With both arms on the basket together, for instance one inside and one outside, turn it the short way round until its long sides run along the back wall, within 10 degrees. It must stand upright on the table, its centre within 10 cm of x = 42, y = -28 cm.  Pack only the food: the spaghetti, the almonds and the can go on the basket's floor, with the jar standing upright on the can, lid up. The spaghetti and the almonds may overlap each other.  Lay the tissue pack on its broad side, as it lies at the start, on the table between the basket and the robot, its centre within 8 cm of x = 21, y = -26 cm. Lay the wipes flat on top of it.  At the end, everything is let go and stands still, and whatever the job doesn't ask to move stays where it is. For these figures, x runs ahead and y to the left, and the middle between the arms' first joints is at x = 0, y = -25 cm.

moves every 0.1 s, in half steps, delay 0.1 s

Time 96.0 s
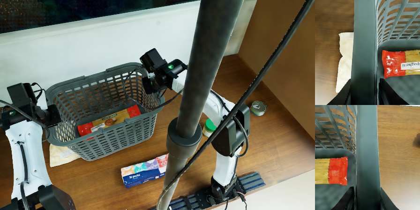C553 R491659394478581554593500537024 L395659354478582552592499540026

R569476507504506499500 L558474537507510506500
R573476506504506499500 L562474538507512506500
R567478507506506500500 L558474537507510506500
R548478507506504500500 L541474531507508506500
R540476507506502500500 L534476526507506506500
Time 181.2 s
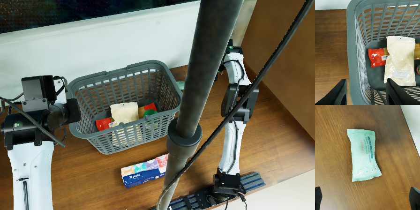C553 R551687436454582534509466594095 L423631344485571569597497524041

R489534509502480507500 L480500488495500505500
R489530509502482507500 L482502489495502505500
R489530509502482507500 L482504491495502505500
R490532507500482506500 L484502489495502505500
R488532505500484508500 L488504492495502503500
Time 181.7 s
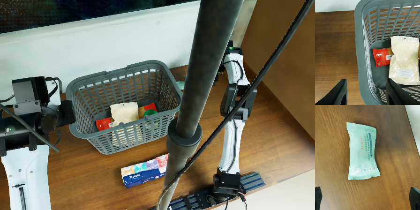C553 R552690438453582532502465593095 L420629342483571569597499524041

R487526502500488508500 L490506497
R485522502500490508500 L492510500493502502500
R484518499499492510500 L494512500493500502500
R484518499499492510500 L493514502494500500500
R484520499497492510500 L493514502494500500500
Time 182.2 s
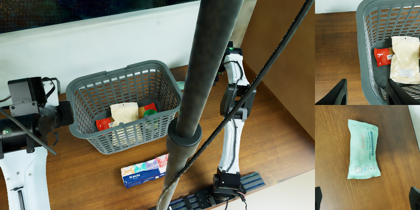C553 R552691439453582532500464593095 L420628341483570569597500524041

R484520499497492510500 L493514502494500500500
R487520501498492508500 L495512505
R492512500498494506500 L496510505
R496502501 L498510506
R498494501 L499506504
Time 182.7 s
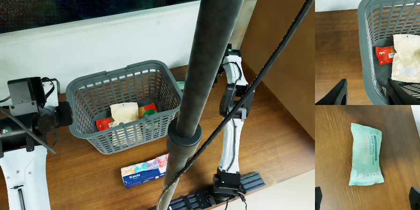C553 R550694439448581529498465594095 L419629341483572567597501524041

R500494500
hold
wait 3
R491524508490512507500
R484550514480522517500
R472574517470530525500
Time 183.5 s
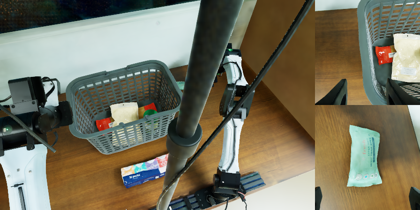C553 R550695440447580530502466594095 L419630341483572567597500524041

R463586519464534531500
R455584518470530527500
R447570518478522519500
R440554512484514514500
R441554504484508512500
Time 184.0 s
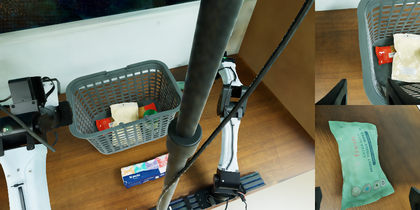C553 R546708446442576530521479595095 L419630341483572567597500524041

R451554498485506508500
R459552497486504506500
R466542496488504505500
R466536496491502504500
R467530499495502503500
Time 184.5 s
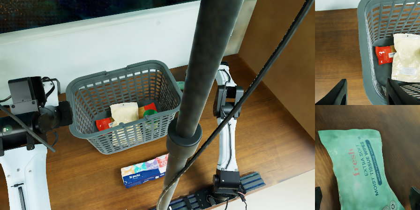C553 R541715447441576527524484596095 L419630341483572567597500524041

R467526499
R468530495491500502500
R467532493491500502500
R471530494493500502500
R476520495
